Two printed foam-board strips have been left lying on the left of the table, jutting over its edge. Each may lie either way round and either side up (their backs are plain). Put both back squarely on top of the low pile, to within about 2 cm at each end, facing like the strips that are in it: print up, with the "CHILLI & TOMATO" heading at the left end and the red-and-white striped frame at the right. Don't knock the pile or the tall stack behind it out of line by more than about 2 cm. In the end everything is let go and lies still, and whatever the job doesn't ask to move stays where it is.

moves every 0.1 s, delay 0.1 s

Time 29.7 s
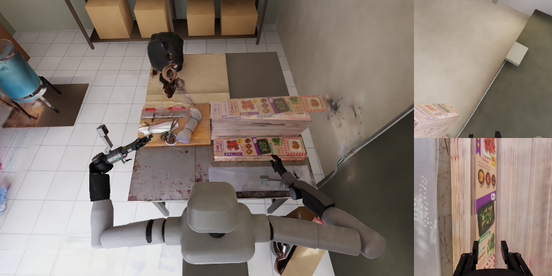C558 R589777388478541588500409542033e629699271 L432704379590467529506444417033e385745282

hold
hold
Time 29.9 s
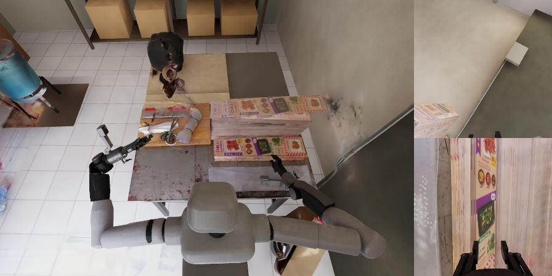C558 R589777388478541588500409542033e629699271 L432704379590467529506444417033e385745282

hold
hold
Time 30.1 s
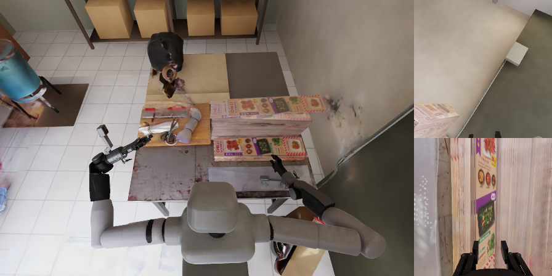C558 R589777388478541588500409542033e629699271 L432704379590467529506444417033e385745282

done
